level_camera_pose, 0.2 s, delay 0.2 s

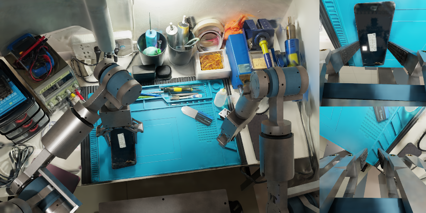R 206 941 327, 0 100 0, 75 0 66, 28. L -119 978 336, 1 99 -14, 99 1 11, 77. Camera 1000, 0 90 43, 100 0 0
R551735332500600500575500566028 L470744334501599486599501511077

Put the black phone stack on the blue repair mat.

L470748334501599486599501511067
